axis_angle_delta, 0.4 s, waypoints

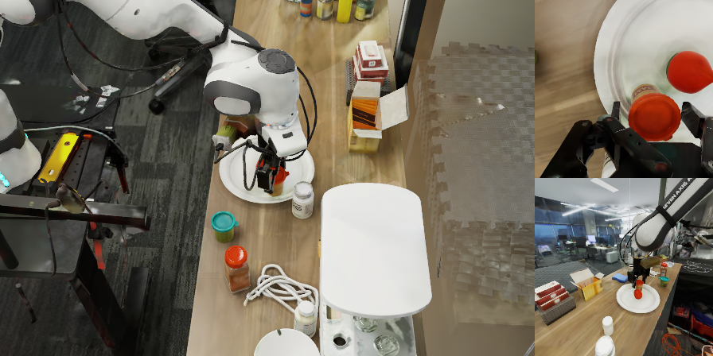R 642 -56 41, -1 0 -100, 33 94 0, 65. Camera 684 -959 1147, -4 63 -77, 100 6 0

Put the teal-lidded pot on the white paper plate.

position: -0.5 -0.7 8.1; rotation: 0.02 -0.52 0.86 0.6; gripper: 7.3
